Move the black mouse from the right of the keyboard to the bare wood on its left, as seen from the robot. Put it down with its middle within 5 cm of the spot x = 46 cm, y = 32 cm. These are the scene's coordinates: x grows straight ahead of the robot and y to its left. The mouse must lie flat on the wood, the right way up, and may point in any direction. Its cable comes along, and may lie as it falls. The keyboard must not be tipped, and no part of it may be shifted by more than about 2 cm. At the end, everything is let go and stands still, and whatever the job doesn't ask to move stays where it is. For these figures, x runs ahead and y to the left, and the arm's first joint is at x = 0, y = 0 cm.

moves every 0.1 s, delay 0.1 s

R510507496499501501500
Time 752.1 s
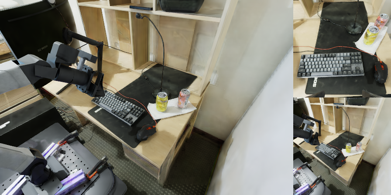C541 R445596370546566560579500439074

R520515492498502502500
R535528486495504504500
R544542483492504506500
R547554482489504510500
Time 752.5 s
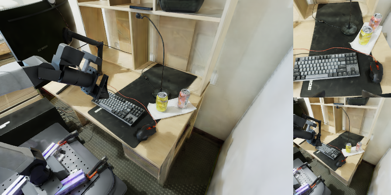C541 R455599365549567556574501433074

R546558482488504511500
R545557482488504512500
R546552483489504510500
R547548484491504508500
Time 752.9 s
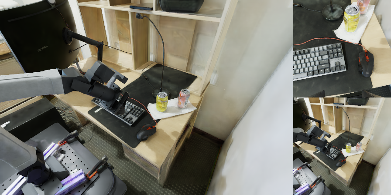C541 R470618358543580542568502427074

R547547484491504507500
R543550485493503507500
R540552486494502506500
R530546489496501503500
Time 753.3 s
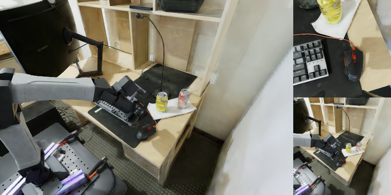C541 R485633352539587532563501422074

R523539493
R514523498
R508514500
R503510500
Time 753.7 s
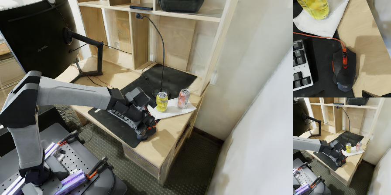C541 R490640351539587531562499422074

R500511499
R498511498499498503500
R498512497499499503500
R498511497499499503500
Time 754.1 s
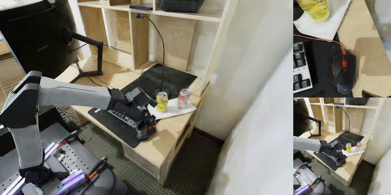C541 R491641351539586531563500422074

R498508498
R498505499
R498502500
R498502500
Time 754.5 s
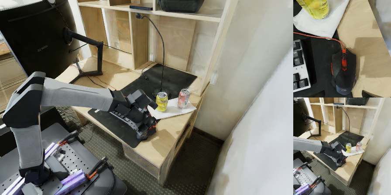C541 R491642350538587531564500423074

R498502500
R498502499
R498502499
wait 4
R507501506
R513504511500502500500
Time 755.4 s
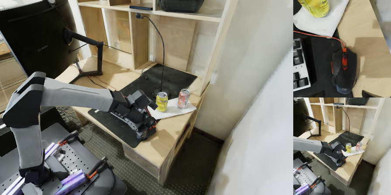C541 R491644350537588531564500423074

R520510516
R524513518500503499500
R520517516501503498500
R516520515501502497500
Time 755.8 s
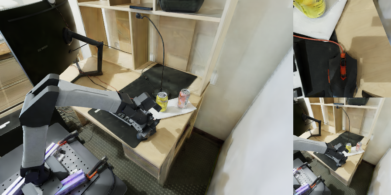C541 R496650353535589530563501422074

R511517512501502497500
R509514510501502497500
R507507507501502497500
R505502505500502497500
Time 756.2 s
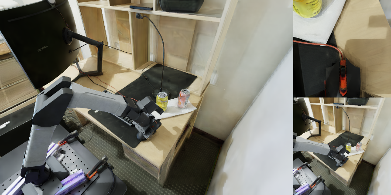C541 R498656355536588531563501422074

R502500504
R501500504
R500500503500502499460
R499500503500502500460
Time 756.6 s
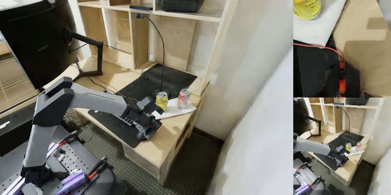C541 R498656355537587531562501422063

R500500502500501500460
R500500502500501500460
R500500502500500500460
R500500502500500500460
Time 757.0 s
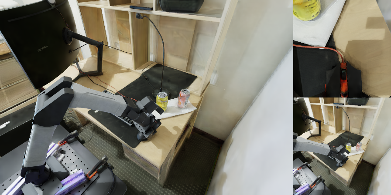C541 R498656356538588530561500421062

R500493502
R500485502
R498472503
R497458504
R496449506
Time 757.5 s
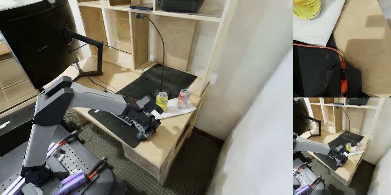C541 R497655356536589529561501421062

R495443507502500497490
R497450504502500496490
R499460502502500496490
R502471499501500497490
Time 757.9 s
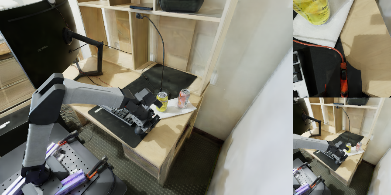C541 R495646358536589530562501422062

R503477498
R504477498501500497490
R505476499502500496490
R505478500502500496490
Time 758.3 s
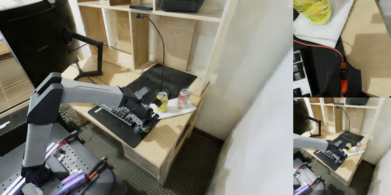C541 R495645358535589529562501421062

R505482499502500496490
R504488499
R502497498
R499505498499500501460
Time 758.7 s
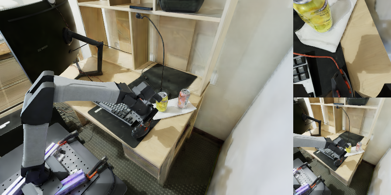C541 R496638359539586531562500421023

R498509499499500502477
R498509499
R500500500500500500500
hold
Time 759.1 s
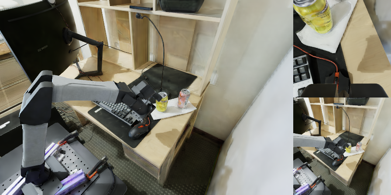C541 R496638359540586531562500421000

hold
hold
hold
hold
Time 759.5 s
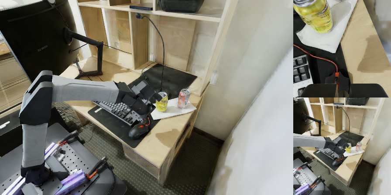C541 R496638359540586531562500421000

R489501496500501500540
R477502492500501501540
R462505487499502501540
R456504484499504501540
R462502490500504499527
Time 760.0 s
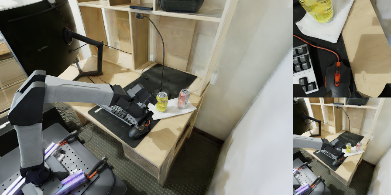C541 R484641353536589528560500420067

R471501495501503498516
R487500500502502497500
R496500502502502497500
R501499503502502497500
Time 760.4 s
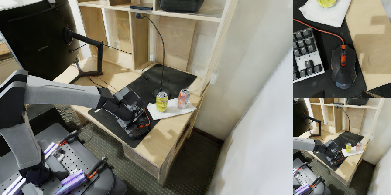C541 R478641351537589528560500420074

R501499503501502497500
R499499502
R498499502
R498499502
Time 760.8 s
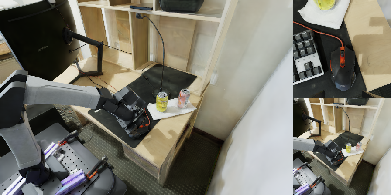C541 R479641352539588528558500419074

R499499502
hold
hold
hold
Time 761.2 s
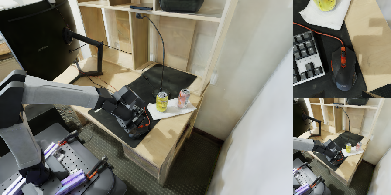C541 R479641352540587528558500419074

hold
R507505505
R514508511
R522516516
R528524520
R524534517
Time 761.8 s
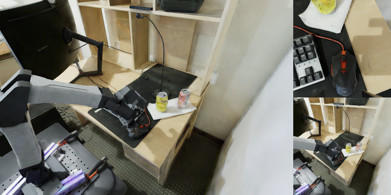C541 R483643356540587528558500419074

R519538513
R512535509
R510529507
R507519505
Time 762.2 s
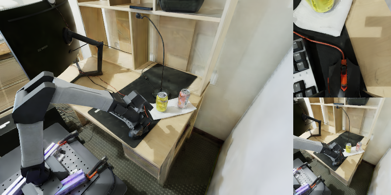C541 R487652358540587528558500419074

R504515502
R501515500
R499515499499500503500
R498516498498500504500
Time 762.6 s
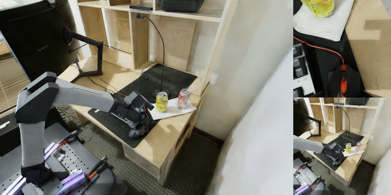C541 R489652359542586529558499419074

R497516498498500504500
R497514498498500503500
R499507499
hold
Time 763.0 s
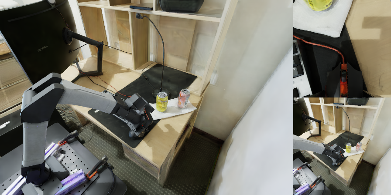C541 R488656359540587528558500419074

hold
hold
R501500500500500500460
R501500500500500500460
R501500499500500500460
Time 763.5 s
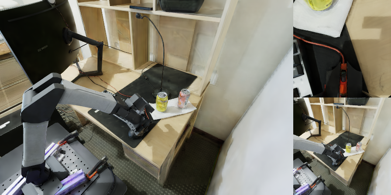C541 R488656359539587528558500419062

R501500499500500500460
R501500499500500500460
R501500500500500500460
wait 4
R500493500
R500486500
R499472501
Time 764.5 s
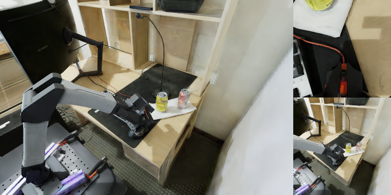C541 R487656359539588528558500419062

R499459502
R498451504
R496446505
R495454504502500497490
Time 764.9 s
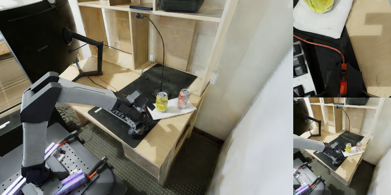C541 R488650359537589526558500419062

R495465504502500497490
R495476503
R495481502
R497480503
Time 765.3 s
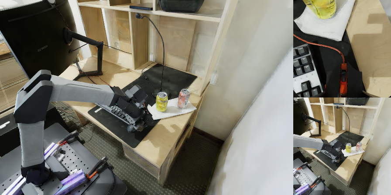C541 R487646359537589526558500419062

R498480504502500497490
R499481504502500497490
R501484504502500497490
R502491502
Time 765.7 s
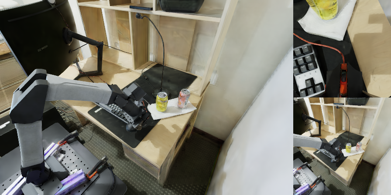C541 R486641360539588528558500419062

R502497500
R500502499
R500503499
R500502499
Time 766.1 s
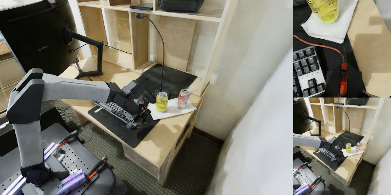C541 R486640360540587528558500419062

R500502499
R500502499
R500502500
R500502499
R500502499
R500502499
R491501507500499500490
R482499515500498500490
R466497528500496500490
R453495537501494501490
R443494543501493501490
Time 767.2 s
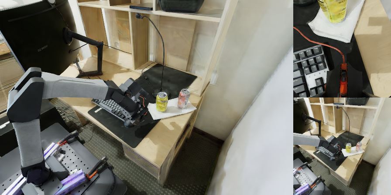C541 R479640368538588529562499421062

R440494544501493500490
R438498543500493500490
R438501542499493501490
R439502541499493501490
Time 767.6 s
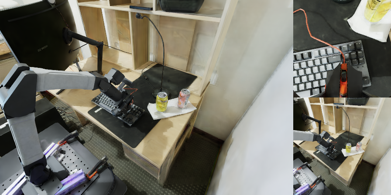C541 R459638385535587535571500430062

R441502541499493501490
R443501543499493500490
R445502547500492500490
R445507547499492500490
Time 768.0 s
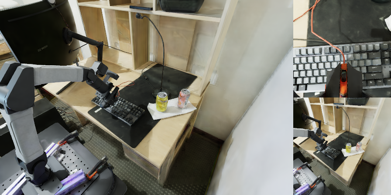C541 R439636401531586540579500439062

R443511544497492501490
R443512543496493501490
R443511543496493501490
R443510543497494501490
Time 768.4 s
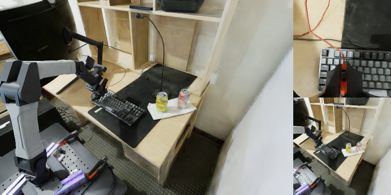C541 R419636418525586544586501449062

R443511542496494500490
R445519539496496500490
R447528536495498500490
R462544522494500500490
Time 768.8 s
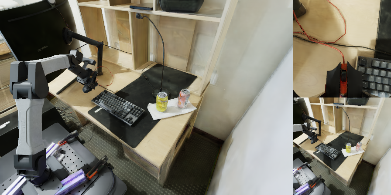C541 R399636436521585548590502457062

R477557510493502500490
R493557498493503499490
R502550499496503499490
R504539500499503499490
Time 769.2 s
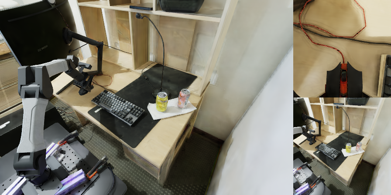C541 R392649437521588543590500457062

R504531503
R503524504
R503520504
R503518502
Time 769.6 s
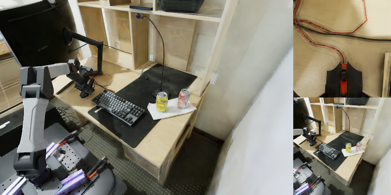C541 R392652438521587545590500457062

R503519500
R503519499
R503519498
R503518497
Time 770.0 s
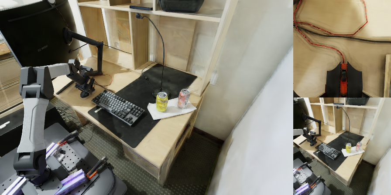C541 R392654439521587545590501456062

R502512497
R502505499
R502501500
R502502500
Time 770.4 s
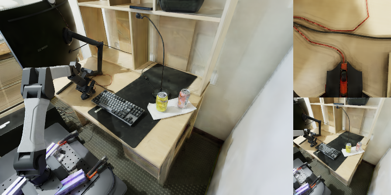C541 R392657438522588543590500456062

R502502500
R502502500
R502502500
R502502500
R502501500
R502501500
R502501500
R502501500
R501501500500500500514
R501501500500500500513
R502501500500500500513
R499502501
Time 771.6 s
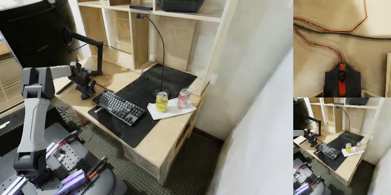C541 R394657438522587543590499455075

R497502500
R497501500
R498501499
R498493498
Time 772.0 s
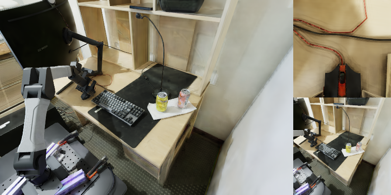C541 R393657438522587544590500455074

R498484498
R497468495
R496452492
R490443480
R485438469
R481441463
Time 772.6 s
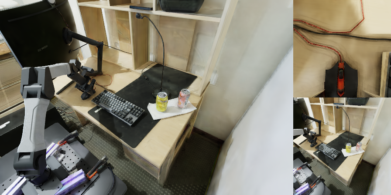C541 R393650434522588541589498455074

R479448465
R484462478
R491475486
R497481493
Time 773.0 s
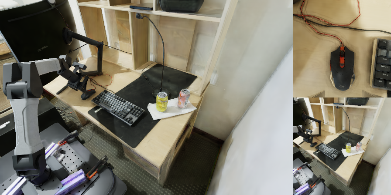C541 R388642428522588543590499456074

R498482493
R498481494
R498481494
R498481495
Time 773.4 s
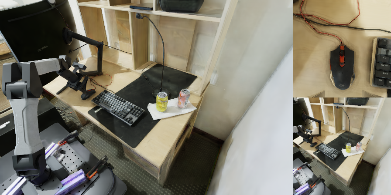C541 R388641427522588542589499455074

R498483497
R498490498
R498497500
R498502500
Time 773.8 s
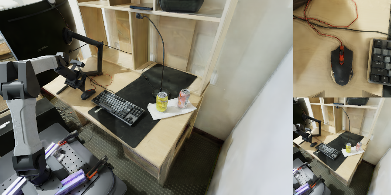C541 R388636426522587544589500455074

R499503500
R500503501
R500503502
R500502502
R500502502
R500502502
R500502502
R500502502
R500502502
R500502501
R500503501
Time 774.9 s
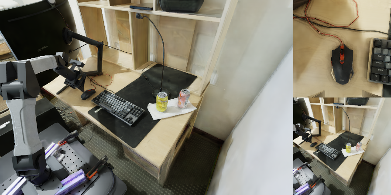C541 R387636426522587544590500456074

R500503501
R500503501
R500503500
R500502500
hold
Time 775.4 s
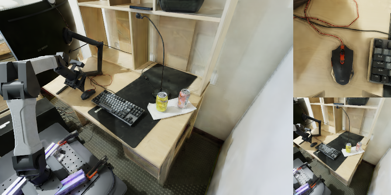C541 R387637426522587543590499456074

hold
hold
hold
hold
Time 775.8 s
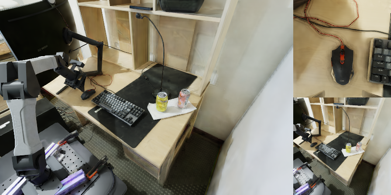C541 R387637426522587543590499456074

done
